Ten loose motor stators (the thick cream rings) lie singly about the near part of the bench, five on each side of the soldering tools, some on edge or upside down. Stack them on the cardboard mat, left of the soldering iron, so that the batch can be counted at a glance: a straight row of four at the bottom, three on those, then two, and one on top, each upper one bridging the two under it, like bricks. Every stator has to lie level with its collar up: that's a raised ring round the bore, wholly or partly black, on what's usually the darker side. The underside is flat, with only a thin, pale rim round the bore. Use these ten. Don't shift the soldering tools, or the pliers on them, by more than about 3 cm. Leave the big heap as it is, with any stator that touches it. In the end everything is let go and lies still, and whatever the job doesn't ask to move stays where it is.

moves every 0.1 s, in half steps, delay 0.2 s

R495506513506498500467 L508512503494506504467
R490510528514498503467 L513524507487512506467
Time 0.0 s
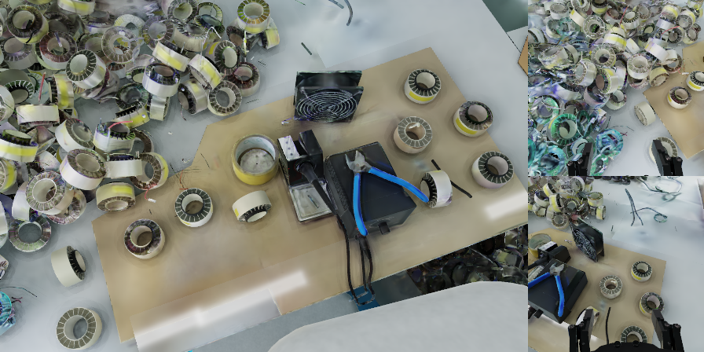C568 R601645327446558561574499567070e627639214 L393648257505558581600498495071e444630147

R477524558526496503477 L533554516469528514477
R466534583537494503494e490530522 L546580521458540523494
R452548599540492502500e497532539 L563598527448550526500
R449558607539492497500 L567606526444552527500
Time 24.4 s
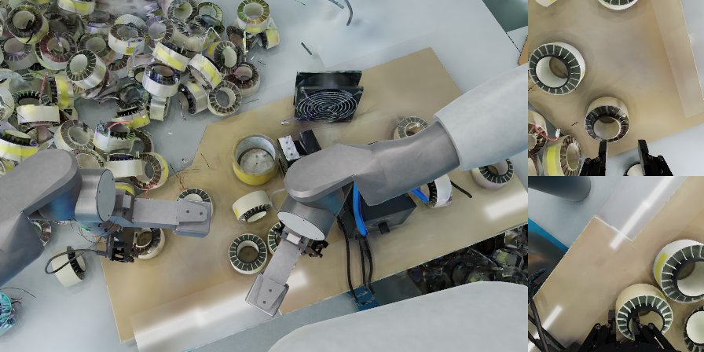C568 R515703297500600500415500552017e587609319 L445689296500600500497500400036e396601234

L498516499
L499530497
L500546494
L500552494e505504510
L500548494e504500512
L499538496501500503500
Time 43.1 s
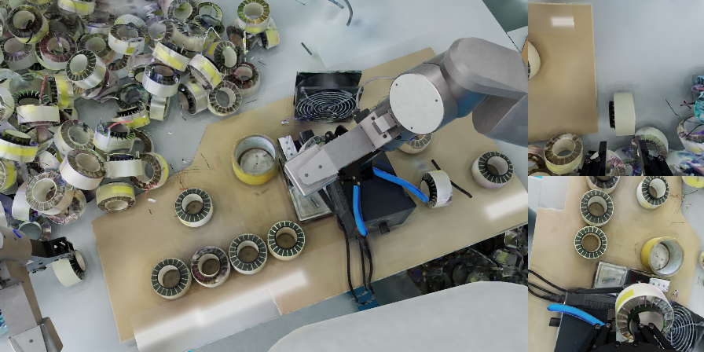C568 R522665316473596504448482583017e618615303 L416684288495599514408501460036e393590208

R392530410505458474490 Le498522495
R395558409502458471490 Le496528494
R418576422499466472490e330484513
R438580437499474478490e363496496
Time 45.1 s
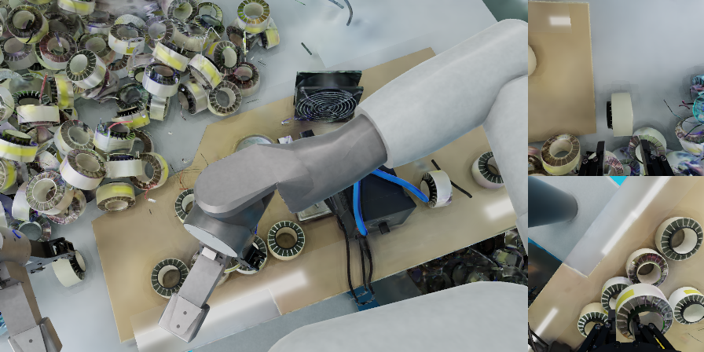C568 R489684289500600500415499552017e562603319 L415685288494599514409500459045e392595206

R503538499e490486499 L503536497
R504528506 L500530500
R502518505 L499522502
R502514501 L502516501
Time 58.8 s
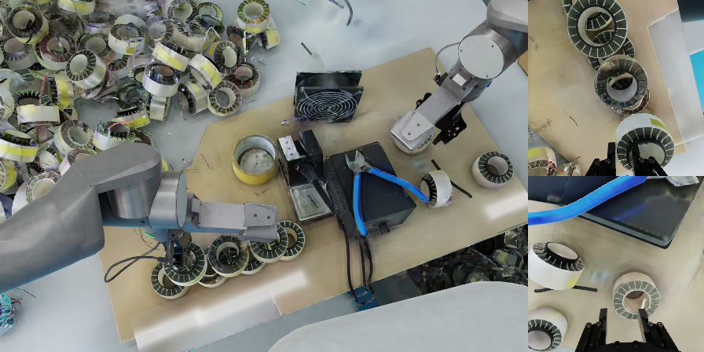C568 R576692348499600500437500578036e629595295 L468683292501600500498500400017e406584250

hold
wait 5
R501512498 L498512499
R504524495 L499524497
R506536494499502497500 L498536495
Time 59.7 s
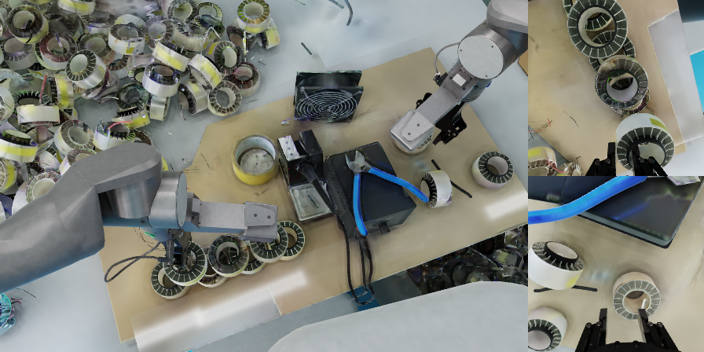C568 R576692348499600500437500578036e629596295 L468683292501600500498500400017e406584250

R506542496 L498542495
R501538496 L498538495
R501532496 L498532493
R501522498 L499522496
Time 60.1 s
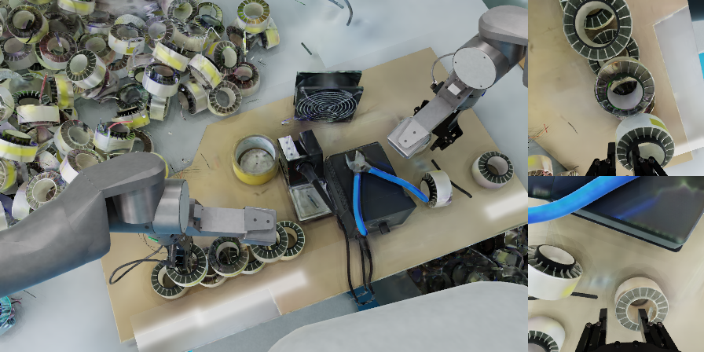C568 R577699348500600500438500578036e628597296 L467689293501600501499501400017e406587251

R501516498e499514502 L499516496
R498510499e503514499 L501510498e505494504
R499506497 L501506498e505490504
hold
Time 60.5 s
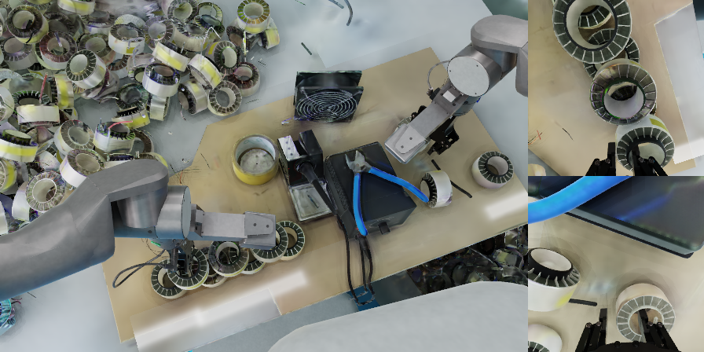C568 R577702348500600500438500578036e627599297 L467693292501600500499500400017e406590252

hold
hold
hold
R500500500500500500464 L498500499500502500521
R500500500500500500464 L500500500500502500521
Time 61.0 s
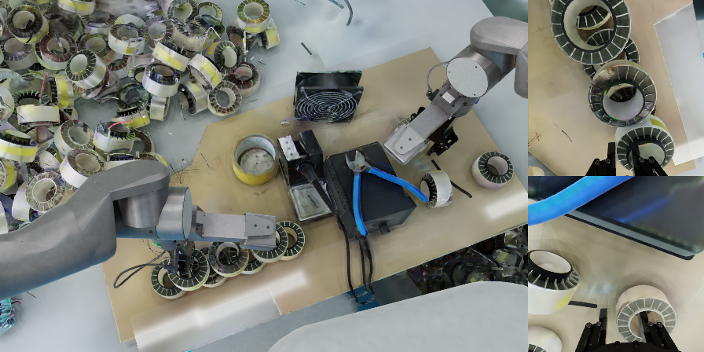C568 R577703348500600499438501578036e627599297 L467693292501600500498500400017e407589253

R500500500500500500476 L498500499500500500518
R500500500500500500485
R500500500500500500485
R500500500500500500485
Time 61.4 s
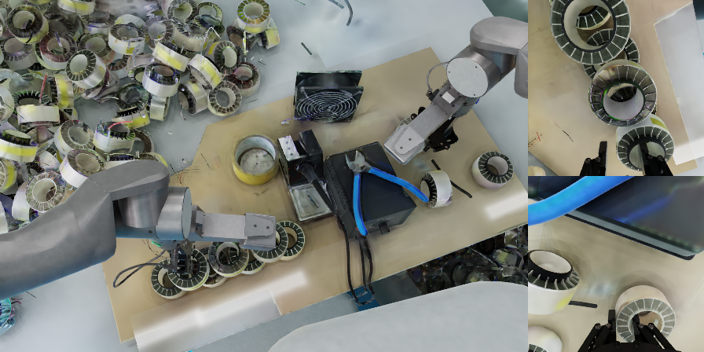C568 R577703348500600499438501578017e628599297 L467693292501600500498500400036e407588252

hold
R500486500 L500486500
R500472500 L500472500
R480432495498500516490 L504450506504498489500
R462398486495500532490 L509438510507496479500
R427382472487500561490 L516440521513488458500
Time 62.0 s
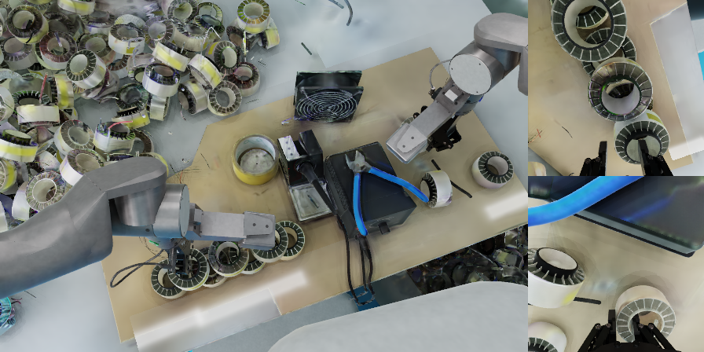C568 R577699346499600498438501578017e629599295 L467690291502600500498500400036e406587250

R400380458481500582490 L523448525518482438500
R393408449476500585490 L521452529520476426500
R389434443472496584490 L524452528519474422500
R388460434465492573490 L521452529519474422500
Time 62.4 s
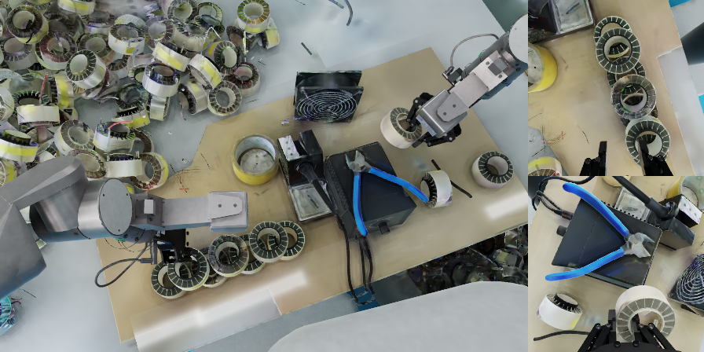C568 R560677338454588485441483579017e636600286 L472678295535593511507509401036e397591232

R388472432463490563490 L517454529519474422500
R383476428461488554490e461532554 L515456529518474421500
R384478427460488547490e454546556 L516460527518476421500
R380474425457490538490 L515468522516478427500
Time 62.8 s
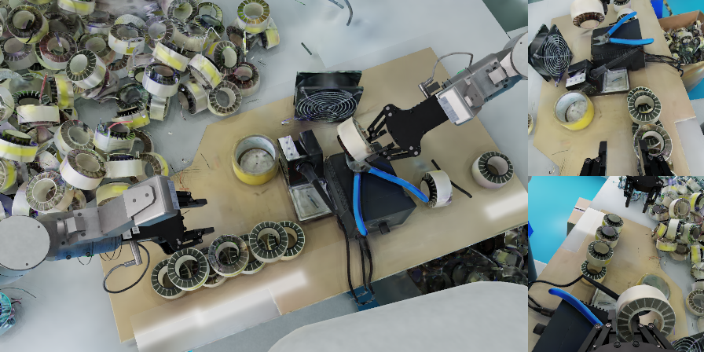C568 R537667325419547465449472581017e633603290 L478667302576556532530513405036e392601213

R380476425456490529490 L514474520513480435500
R386470432457494521490 L512484513508486454500
R394474434459496513490 L508496507504492472500
R426480452470498506490e469536516 L505498504501496485500
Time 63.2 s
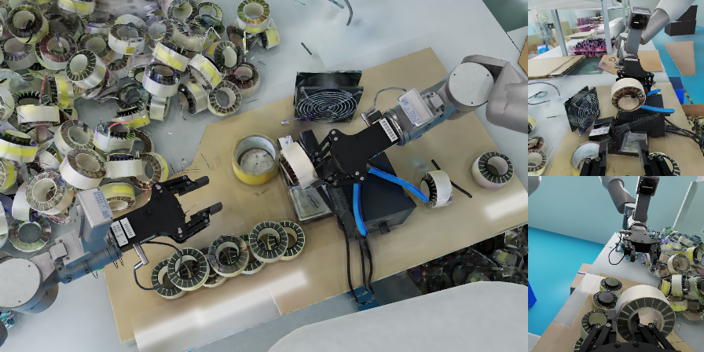C568 R513661312413513452450485585016e624611300 L481658307587509548548505412036e392608213

R451486465480498503490e483530507 L501504503
R477490487490500503490
R490494492
R498496499
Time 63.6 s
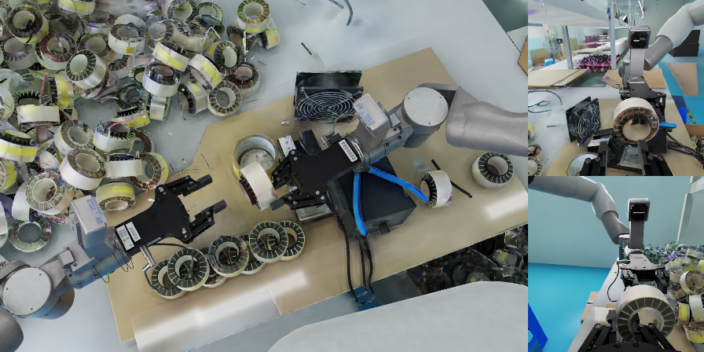C568 R500658304413500450450500587016e618616304 L482657307586500550550501414036e393611216

R498496499
R498496499
R498496499
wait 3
L511498506
L521498512
L533498516
L539498516
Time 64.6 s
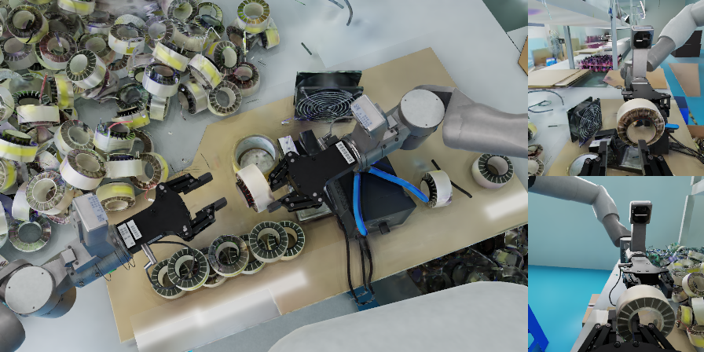C568 R499657303414500449449500586016e617617304 L483657308586500551551501414036e393611217

L535498515
L530498511
L521500507
L515500505
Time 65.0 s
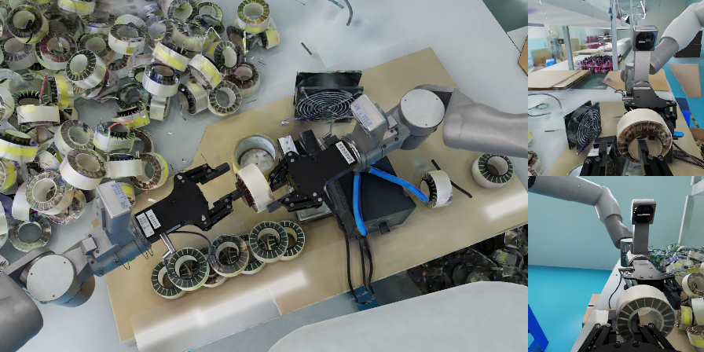C568 R499657303414499449449500586016e617617304 L489657312586500551551501414036e394612223

L508500503
hold
hold
hold
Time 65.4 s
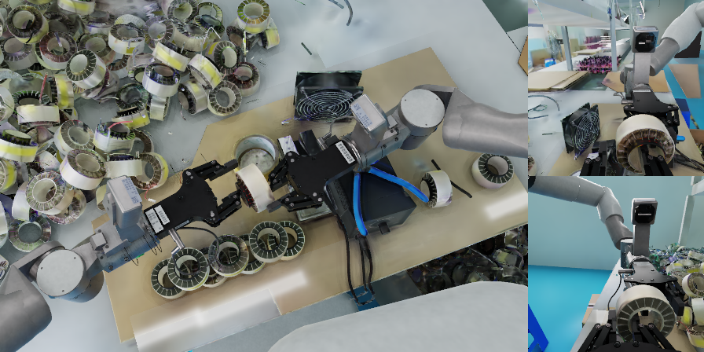C568 R499657303414499449449500586016e617617304 L492657313586500551551501414036e394613225

L500500500502500501464
L500500500502500501464
L500500500500500500476
L500500500500500500484
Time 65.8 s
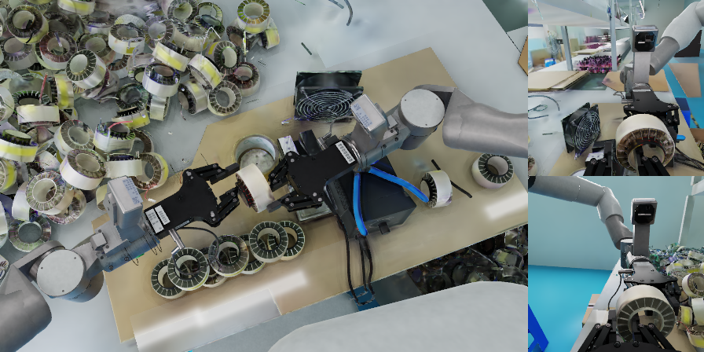C568 R499657303414499450450500586017e617617304 L492657313586500551551501414021e394613225

L500500500500500500484
L500500500500500500484
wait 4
R500502500500500500521
R500500500500500500521
R500500500500500500518
hold
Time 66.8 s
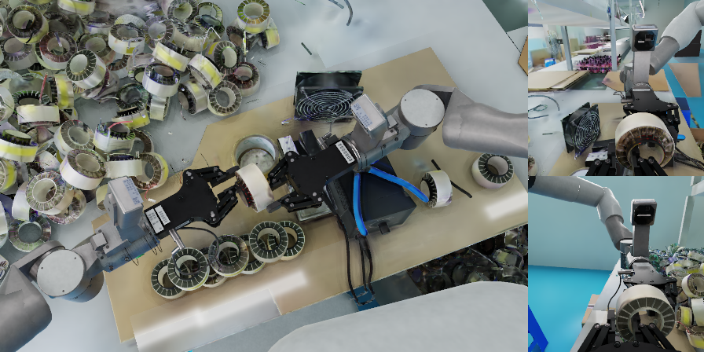C568 R499657303414499449449500586026e617617304 L492657313586500551551501414017e394613225

hold
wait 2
R511500506 L487500493
R519500513 L476500485
R547506530513498500500 L458504474496502511490
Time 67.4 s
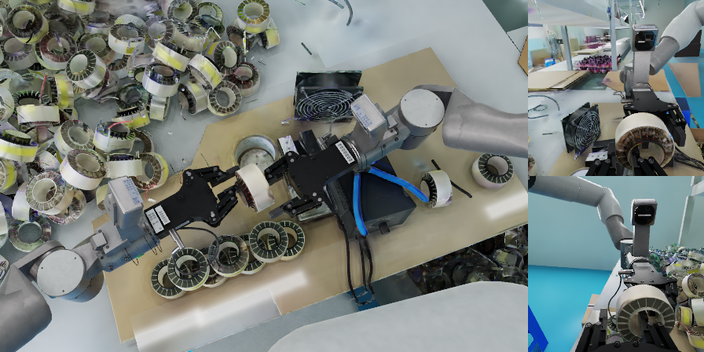C568 R500657303414499449449500586036e617616304 L491657313586500550550501414017e394613224

R571508538523494502500 L453506466494506521490
R584518545548488502500 L473510475491510543490
R586528539569480503500 L497518484487516561490
R588528540579476499500e530484477 L517508487485522571490
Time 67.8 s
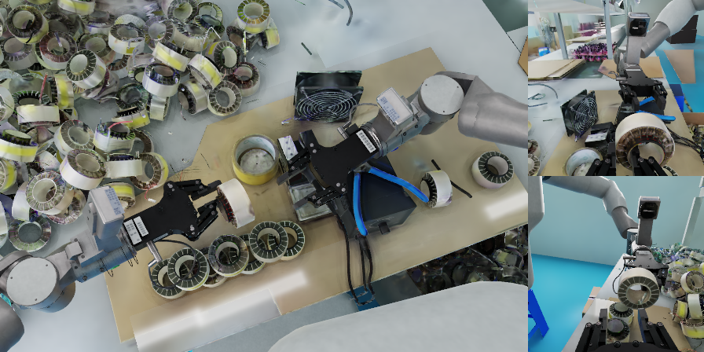C568 R510659307417505445445488582036e620615302 L484660307587514547547503412017e393608217

R590532539585478494500e540482465 L520508490486524576490
R591528537578482490500 L527506490485526577490
R591528531570482483500 L526512492485526577490
R590526532564482476500 L527512490485526577490
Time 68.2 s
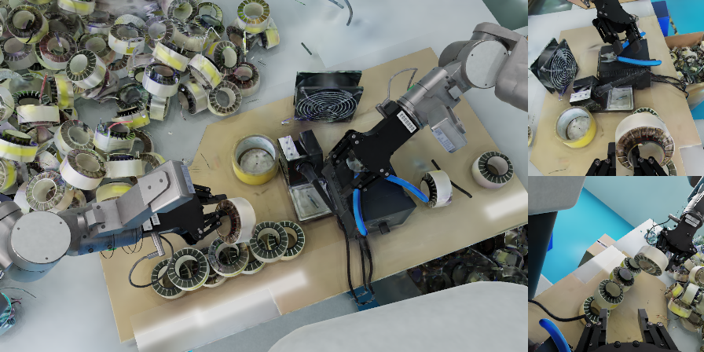C568 R529667314428541444431451553036e626611297 L486666304572562530531510405017e394599221

R590526532557484472500 L527516490482526579490
R591526531546484466500 L524516494484524575490
R592528527539482461500 L522514497486522569490
R590528528531478456500 L515510499489516549490
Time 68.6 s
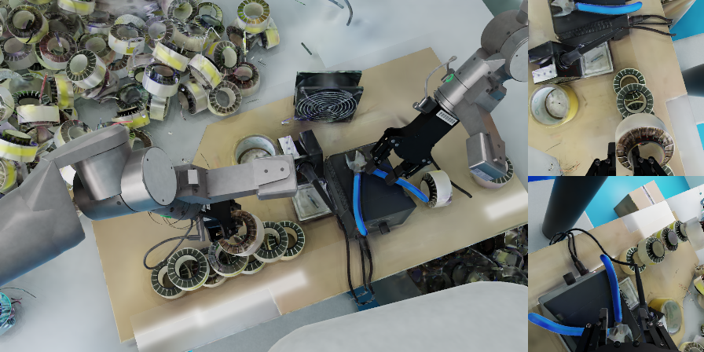C568 R548674320447575461415450520036e634606289 L489671301531595509509506401017e406584248

R590528528521476452500 L509506503493510531490
R580528526512474453500 L498504506499504515490
R574524524505474455500 L499500504
R556512522501480467500 L497500503e517474495
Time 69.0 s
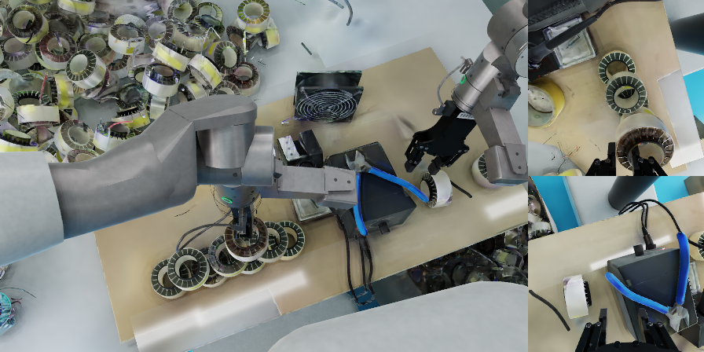C568 R567681325480594471402479497036e634603289 L493673300501600500498500400017e427573265

R536504519501488479500 Le519468494
R516502508500494489500 L494498506
R506500502 L497498503
hold
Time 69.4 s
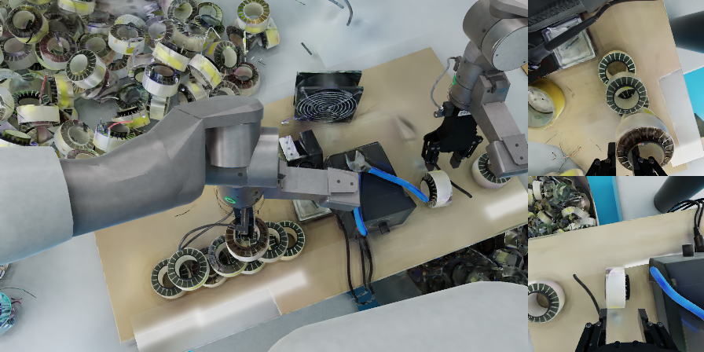C568 R577684328503596471401499485036e628594296 L492673300500600500497500400017e429570265

hold
hold
hold
hold
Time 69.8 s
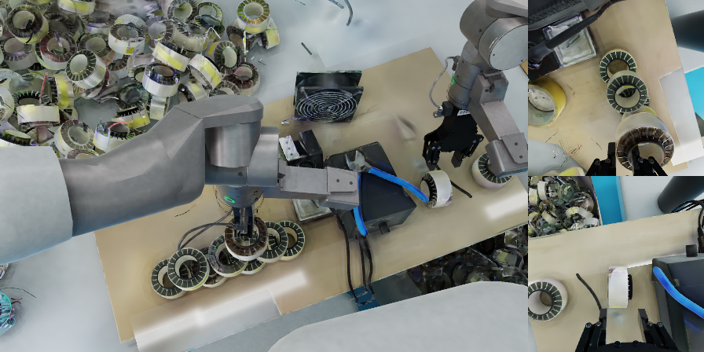C568 R577684329505595471401500484036e627593297 L492673300500600500498500400017e429570265

hold
hold
R503512497500500500515 L500512500
R505522491500500500515 L499524502
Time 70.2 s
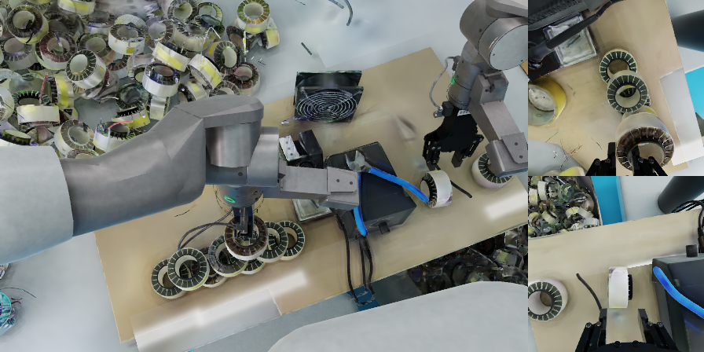C568 R577684329505595471401500484036e627594297 L492673300500600500497500400017e430570265

R504534484499500502510 L499536497
R502538484 L500540500e514512515
R502534484e499502502 L501536498e517506512
R501528485e497498503 L498530499
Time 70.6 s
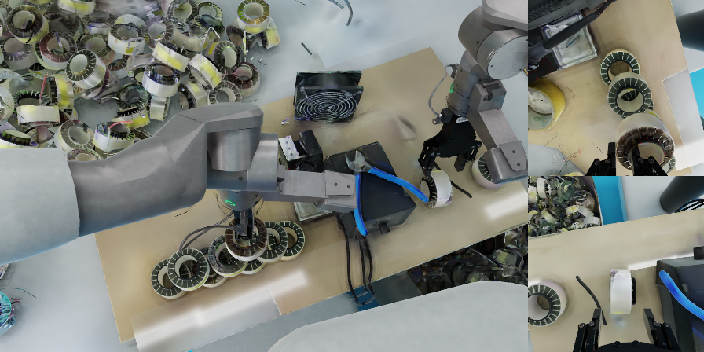C568 R578689328505596471401500484050e628595296 L492678301500600501497501400017e430572266

R503518492 L498522499
R499512496 L499516497
R499508496 L501508498
R499504497 Le508496503
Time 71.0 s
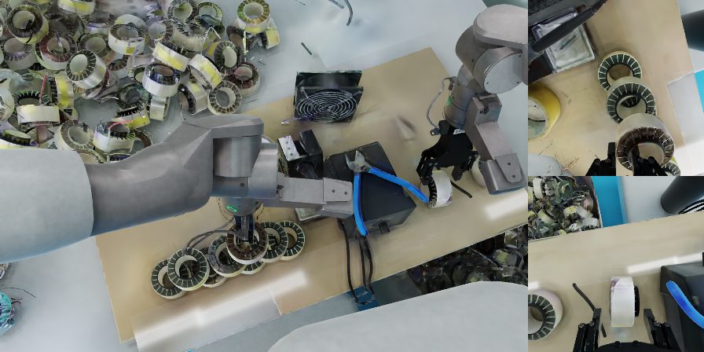C568 R579694326504596471401500484050e628596297 L492683301500600501497501400017e432573268

Le508494501
hold
hold
hold
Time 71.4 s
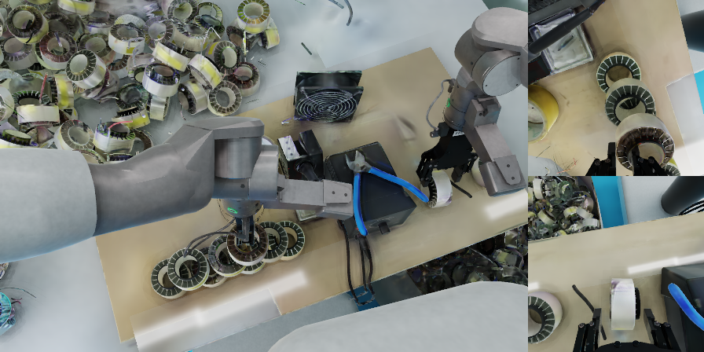C568 R579694325504596471401500484050e628596297 L492684300500600500497500400017e433573268

hold
R498500499500500500460 L499500502499498502521
R500500500500500500460 L499500502499498502521
R500500500500500500461 L500500500500500500518
R500500500500500500464
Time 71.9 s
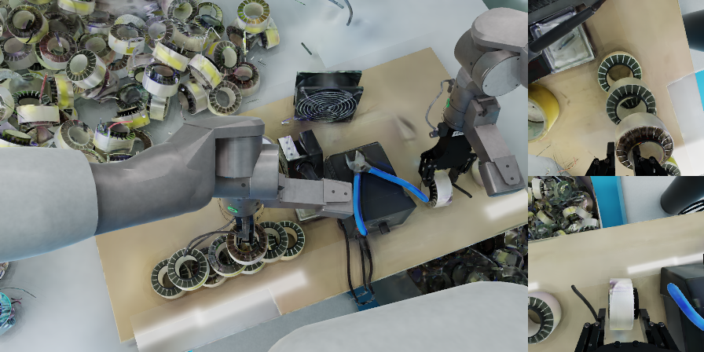C568 R579694325504596471401499484038e628596297 L492683301500600500498500400026e433573268

R500500500500500500464
R500500500500500500464
hold
R500488500 L500486500
R500474500 L500474500
R499440502 L497444508500494500500
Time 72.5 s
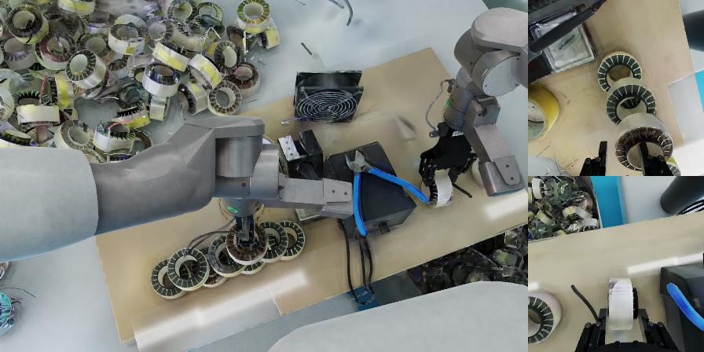C568 R579694325504595471401500484037e628595296 L492683301500600500498500400036e433572268

R501414503 L493424513500490500500
R482404519507500509490 L486404533502478501500
R469406533513500517490 L478396543502466501500e509440458
R431430562523500538490 L475392551504462499500e516438457
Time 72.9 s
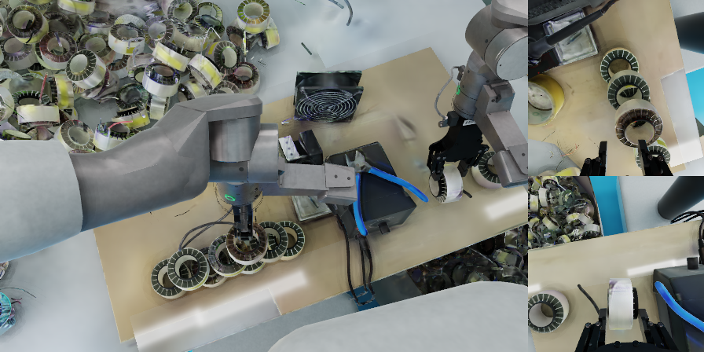C568 R578682325503595470401499484037e629592294 L491672301500600499503499400036e433566264

R397454584529500555490 L473394552504464501500
R378472586529496568490 L479424539504474501500
R372484579526492571490 L488452528504482501500
R370490562519490573490e494560517 L495480509500492500500e529470485
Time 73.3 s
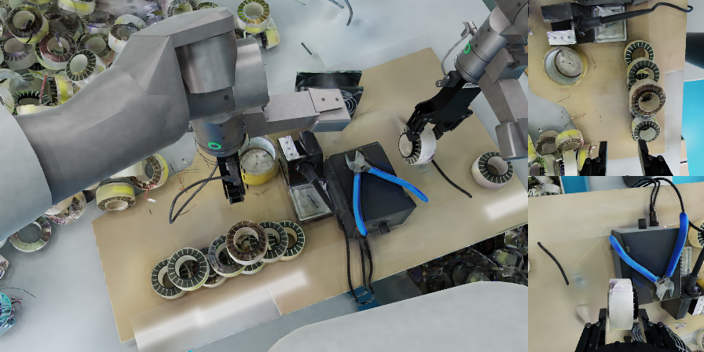C568 R562669338474596486406472481037e631591291 L487652310500600499527499404036e435555257

R362490553516486574490e482558526 L498492506e531470486
R362490535510484572490e470554536 L492498506
R360490518505480570490e458552545 L495498502
R368490495497480563490e451550548
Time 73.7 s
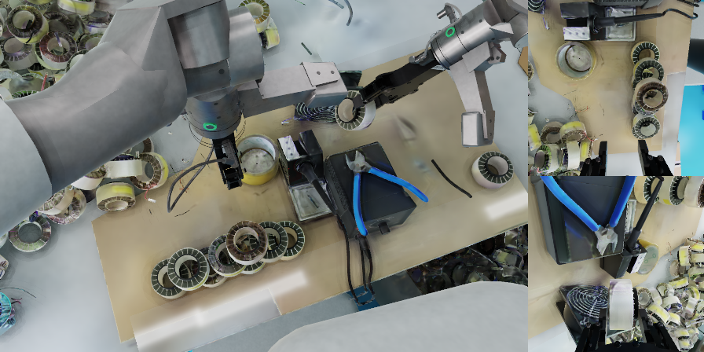C568 R538666350436577495428438469037e630600294 L486648311500600500532500405036e439551254

R383494477491480554490 Le517488495
R400494460484482545490 Le519486494
R410494449478486539490 L497500503
R415492429470488536490
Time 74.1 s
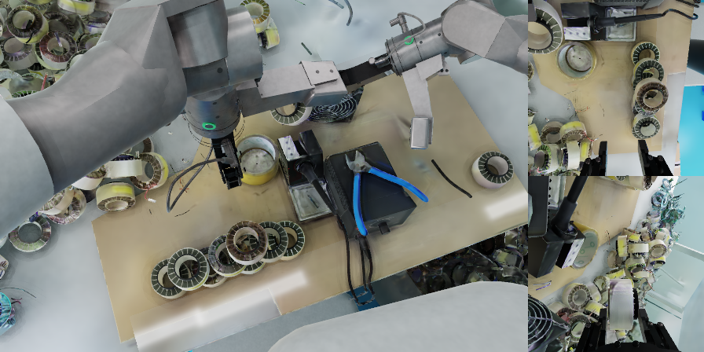C568 R514663348412544483465414463037e621609303 L486648312500600500532500405036e440550254

R418490413464490534490
R431490403463492527490
R440490396460494524490
R461494420469498514490e498544487
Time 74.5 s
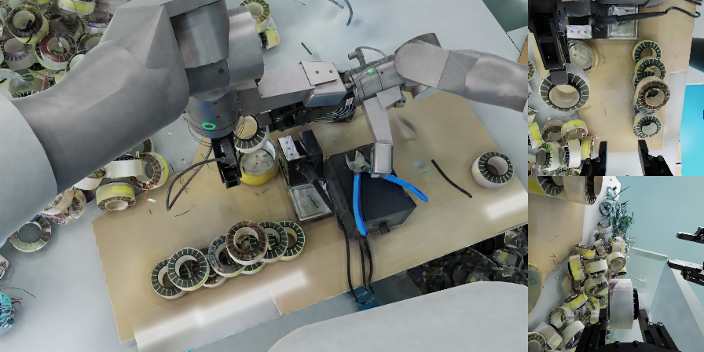C568 R497661334406515470490402481037e613617307 L486648312500600500532500405036e441549253

R476500443480498508490e503536486
R489494477490500505490
R496496494
R497494501
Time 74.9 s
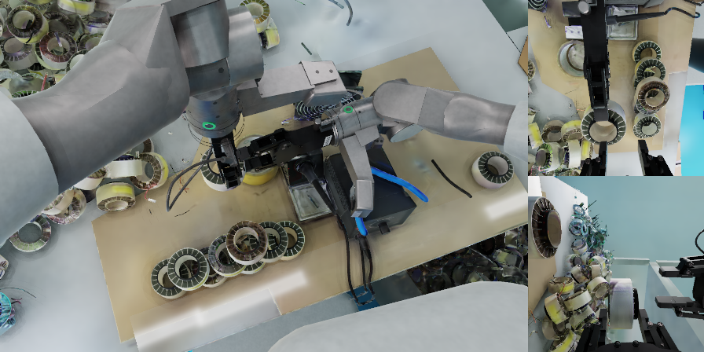C568 R490660320406501467499400500037e612624305 L486648312500600500532500405036e441549253

R498494499
R500494500
R500496500
R499496502
hold
L498512499
L497526497
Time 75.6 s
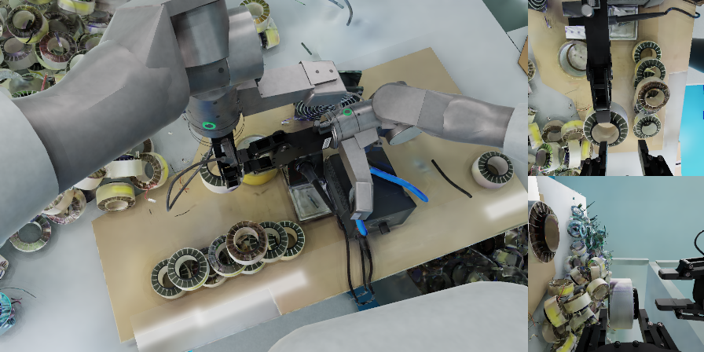C568 R489660319406500467500400501037e612624305 L486648312500600500532500405036e441549253

L496542492
L497548490
L499542491496500499500
L499534491
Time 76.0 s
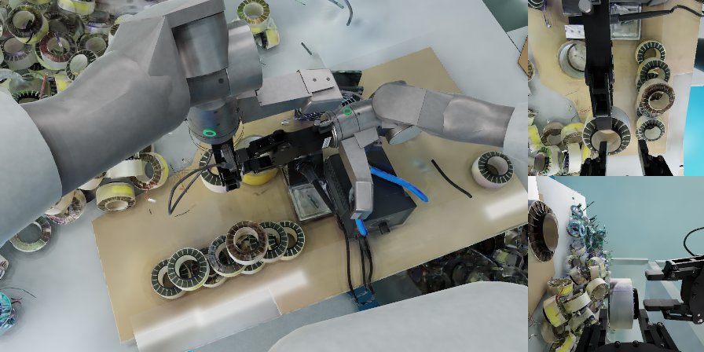C568 R489660320406500467500400500037e612624305 L486653312499600501532501405036e440551255

L499524496
L499520496
L501510496
L501506496
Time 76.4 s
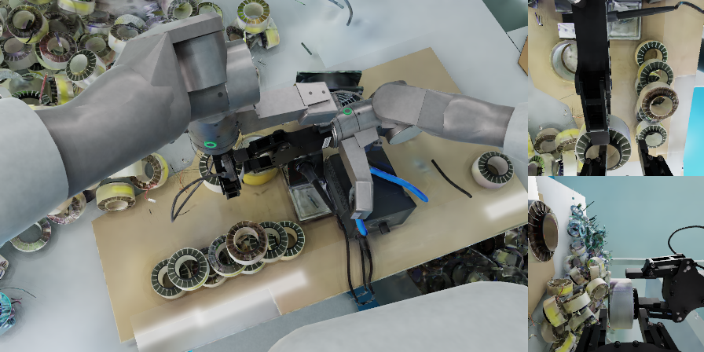C568 R489660320406500467500400500037e612624305 L485659312500600500532500405036e439553257

L501504496
L501502496
L501502496
L499502496
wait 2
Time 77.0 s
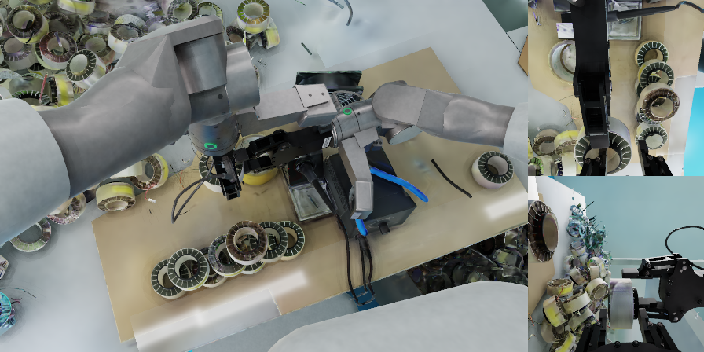C568 R489660320406500467500400501037e612624305 L485659311500600500532500405036e439554258

hold
hold
L500500500500500500464
L500500500500500500464
L500500500500500500476
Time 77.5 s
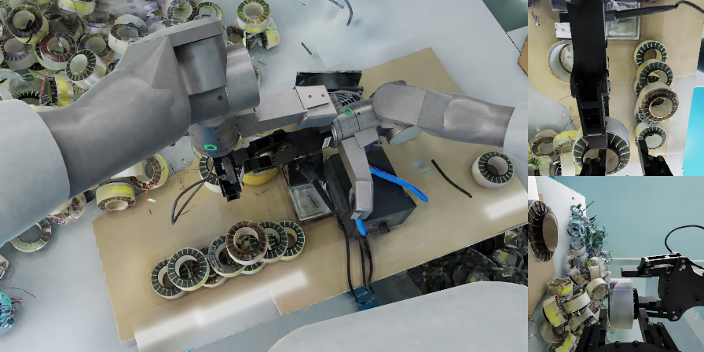C568 R489660320406500467500400501037e612624305 L485660311500600499532499405030e439554258

L502500501500500500484
L502500501500500500484
L500500500500500500484
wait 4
R500500500500500500516
R500500500500500500516
R500502500500500500514
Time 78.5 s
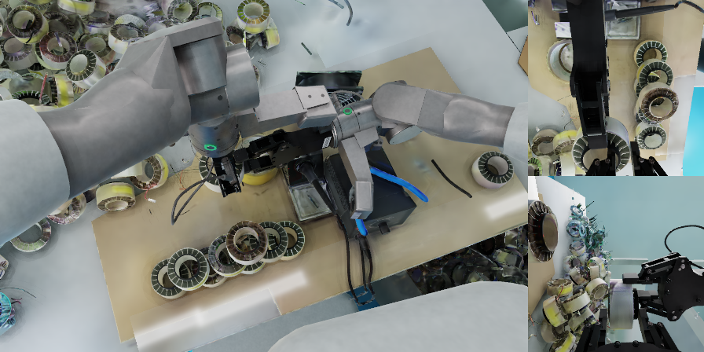C568 R489660320406500467500400501037e612624305 L485660311500600499532499405017e439554258

hold
hold
hold
hold
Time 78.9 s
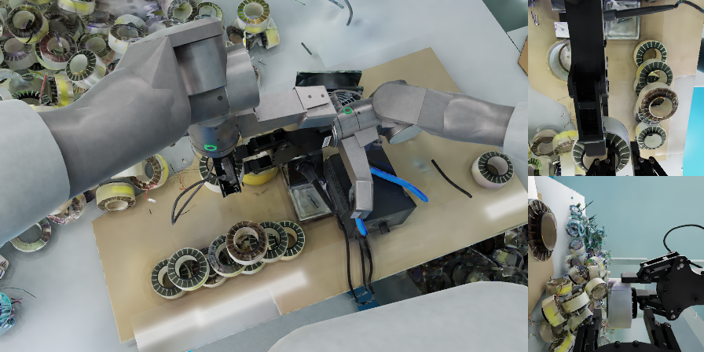C568 R489659320406500467500400500051e613624305 L485660311500600499532499405017e439554258

R512502502 L491500497
R525502507 L479500493
R571508521501504492500 L458506476500494500490
R607514532501506485500 L445512459500490500490
R640522537503510469500 L463528431500478500490
R651530535504514455500 L489542413500468500490
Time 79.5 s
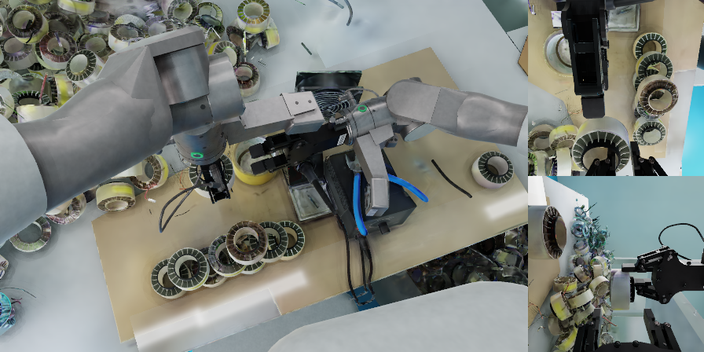C568 R498661322405503468497400500051e618622302 L480661308500600499534499406017e435554255

R650534531507516445500e582448419 L508550401498468499490
R641536523506516443500e567456420 L513550405497468501490e512484491
R632534518506516443500 L509536433499478502490e523478495
R632536516506516443500 L497522461501486504490
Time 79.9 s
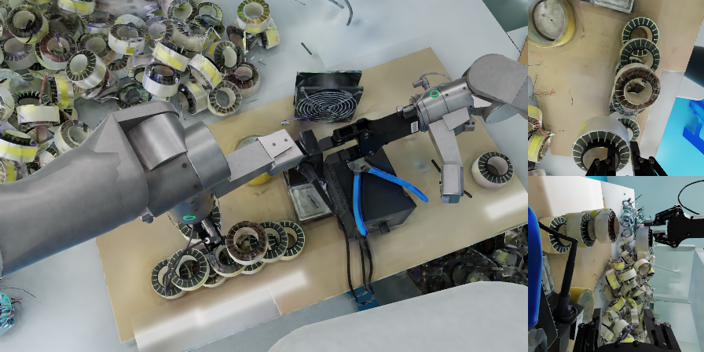C568 R528669328410536476463407500051e633612289 L479669291502600500555499417017e428555251

R631532515506516443500 L497508484501492503490
R631534515506516443500 L496502494
R628534516506514443500 Le489506500
R629534519506516441500 Le487510502
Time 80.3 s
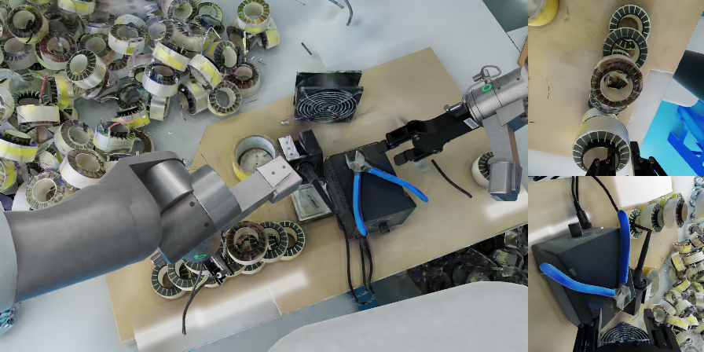C568 R555678331432572487427431504051e641605277 L480673284500600499563499422017e431552251

R628534516506516443500
R627534514506514443500
R617532512504514446500
R607530511505512451500
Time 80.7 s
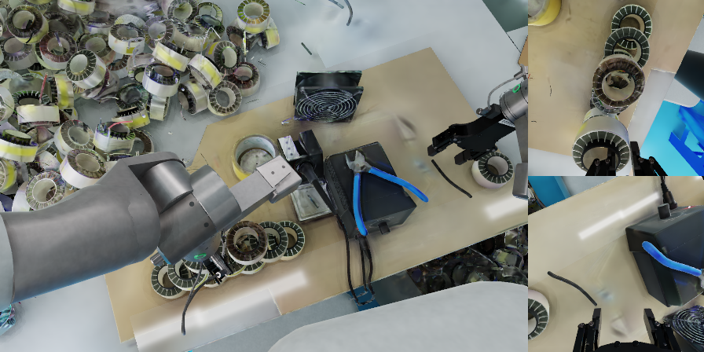C568 R582686334468595496406468512051e643603271 L479673284500600500563500422017e430553251

R575522505503508467500
R544514501501504479500
R522508499500502489500
R503502499
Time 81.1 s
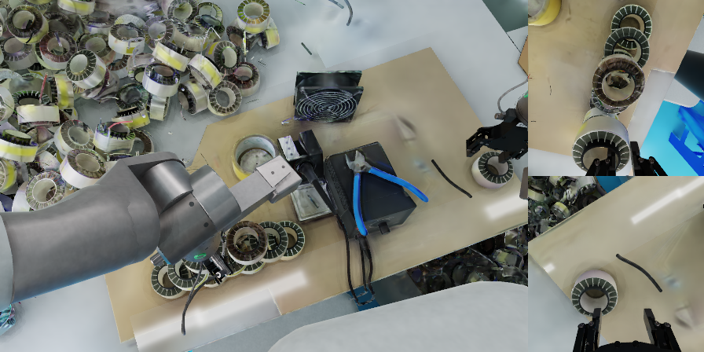C568 R601691336497600500402497519051e643603271 L479673284500600500563500422017e430553251

hold
hold
hold
hold
